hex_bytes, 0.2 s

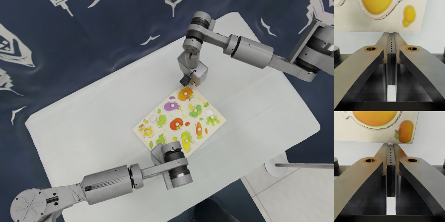R 104 819 311, 13 99 9, -71 3 71, 0. L -13 820 -28, -7 98 -18, 71 -7 -70, 0. Camera 838, 0 97 23, 100 0 0

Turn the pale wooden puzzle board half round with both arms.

83A8787E87CA84174CFFF83A86B800818805739FFF
